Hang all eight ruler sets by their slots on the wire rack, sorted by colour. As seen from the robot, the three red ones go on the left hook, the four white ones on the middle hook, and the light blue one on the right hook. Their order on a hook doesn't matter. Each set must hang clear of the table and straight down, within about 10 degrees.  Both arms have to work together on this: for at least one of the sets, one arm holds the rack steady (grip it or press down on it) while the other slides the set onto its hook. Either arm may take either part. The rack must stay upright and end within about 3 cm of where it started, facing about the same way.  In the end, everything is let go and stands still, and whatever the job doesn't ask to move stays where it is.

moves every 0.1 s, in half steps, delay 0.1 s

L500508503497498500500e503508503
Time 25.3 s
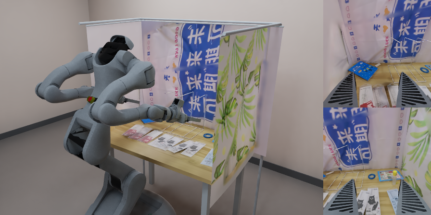C521 R545665650559538571577500436119e429613537 L446666731561537570576496436119e343610607

L501534510494494500500e509530508
L504568520487488500500e521560516
L513602525482482500500e534588529
L532622525477482501500e549608543
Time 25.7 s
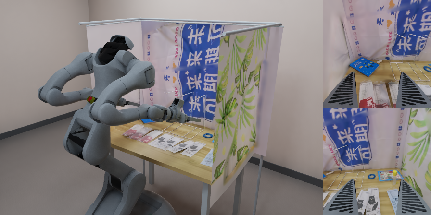C521 R545665650559538571577500436119e429613537 L446676733556541571580493441119e345617609

L554634520474484503500e562618558
L575634515474488506500e576622572
L596624508475496511500e587616581
L609606505478502514500e596606592
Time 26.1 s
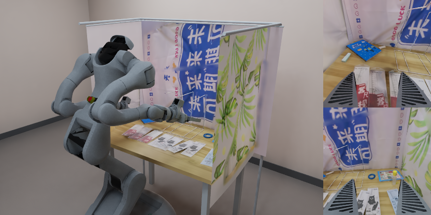C521 R545665650559538571577500436119e429613537 L457704735547557568586486451119e358639620

L612582503482506515500e599590597
L608560504487510519500e598572598
L595538507494512521500e592554590
L577520511497512518500e578538578
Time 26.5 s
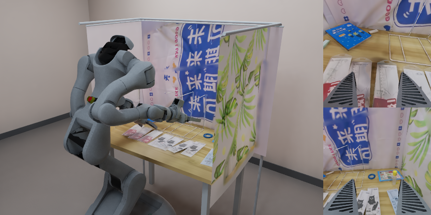C521 R545665650559538571577500436119e429613537 L477721734542570558586491449119e375655638

L559508511499510514500e560524559
L536502509502506509500e537512537
L517500504e516504516
hold
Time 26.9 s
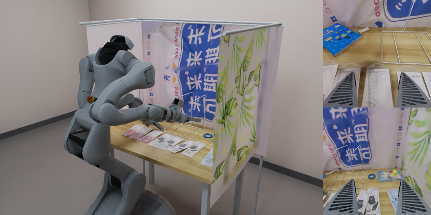C521 R545665650559538571577500436119e429613537 L487723735539574555583498444119e386660648

hold
hold
hold
L500506500498500501461
L500510500497500503461
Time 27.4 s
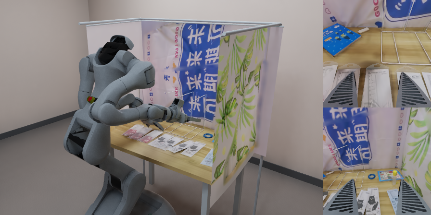C521 R545665650559538571577500436119e429613537 L487723735539574555583499444109e387660649

L498512501497500503482
L498512501497500503505
L500512500
L500512500496500501500
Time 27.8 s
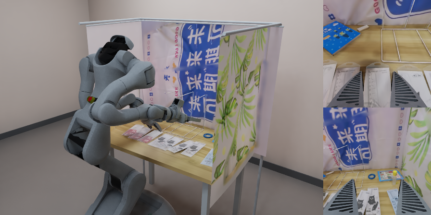C521 R545665650559538571577500436119e429613537 L487725735537576554583499444079e388660650

L501512502
L503510500e499502517
L503510500496500501500e498502520
L498508507
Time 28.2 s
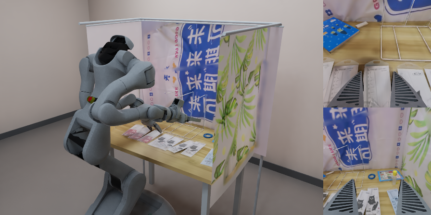C521 R545665650559538571577500436119e429613537 L488728735537577552583498444079e388661651

L498508504
L498506501
L500502503
L501502502
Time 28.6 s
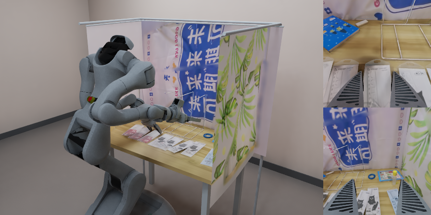C521 R545665650559538571577500436119e429613537 L487729735536578551583499444079e388661653

hold
L501502502
hold
L501502502e491500511
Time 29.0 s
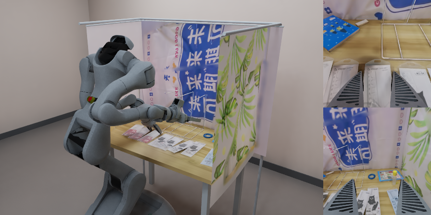C521 R545665650559538571577500436119e429613537 L487730735536578551583499444079e388661653

Le489500512
L500502506
hold
L503500500
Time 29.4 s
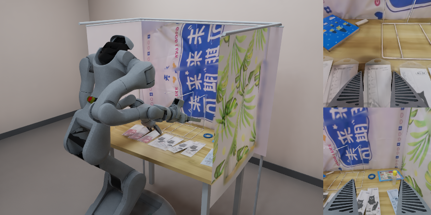C521 R545665650559538571577500436119e429613537 L487730736536578551583499444079e387661654

L500500500
hold
L500498500
L499496498
L497496497
L497498497
hold
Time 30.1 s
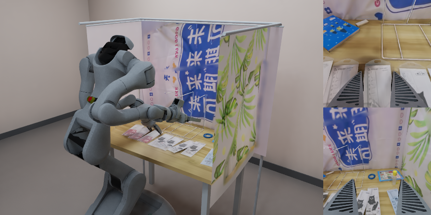C521 R545665650559538571577500436119e429613537 L487730736536578551583498444079e387661654

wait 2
R515518503497498503495
R528534505494496502495 L499502498
R550558513491494505494 L499502498500500500495
R567574517488490507494 L499500498500500500495
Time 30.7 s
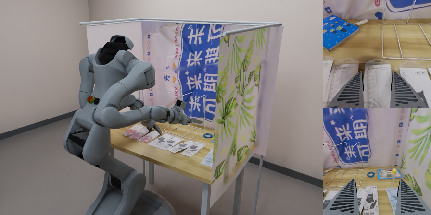C521 R549671650557542570578499437113e433620538 L487730735536578551583498444078e387661654

R576578522488490507494 L502500499500500500494
R576576525488490507494 L502500499500500500494
R575578524487490506494 L499500498500500500494
R576576522487490506494 L499500498500500500494
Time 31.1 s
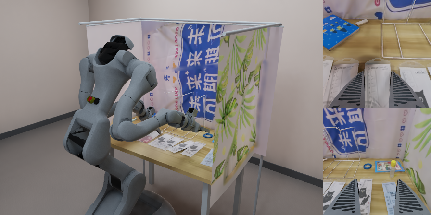C521 R563688652550552569582498443103e452641543 L487730735536578551583498444070e386661654

R578576521488490507494 L499500498500500500495
R579578520487490506494 L499500498500500500495e492500512
R575578518484490509494 L499490498500500500507e495500512
R568580519482490510494 L498480501
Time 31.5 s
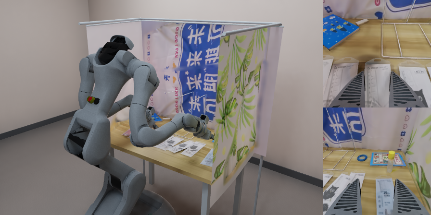C521 R577706655542562567586497449093e473651549 L486730734536578551583498444069e386661655

R549566518484494509494 L512472508
R536556514482496507494 L526470512
R523542509485498507500 L544480521500504500500
R518532506487500506500 L556490526
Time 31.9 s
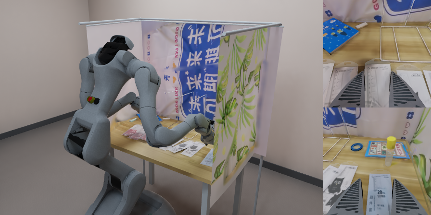C521 R585720658535572560588498453083e490655556 L489725736536578551583499444068e389661657

R511526507488500505500 L561496529500506500507
R509520505491500502500 L563496528502506499500e542498553
R510512502494500502500 L563500528502506499507
R500500500500500500500 L500500500500500500500
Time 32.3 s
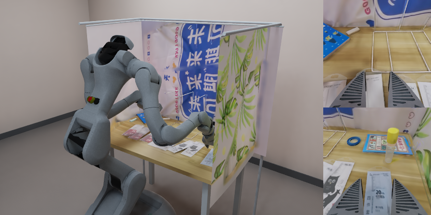C521 R586725659532577555588497453083e496656560 L501725740538578549580498440063e397661664

R500500500500500500500 L500500500500500500507
L503506500
L507502505500500500507
hold
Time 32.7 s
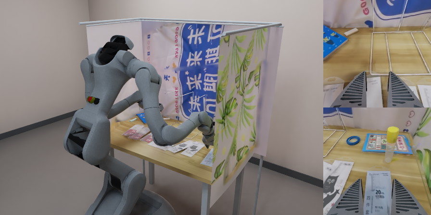C521 R586725659532577555588497453083e496656560 L502726740538578549580498440060e399661666

L501500502500500500507
hold
L501500502500500500507
hold
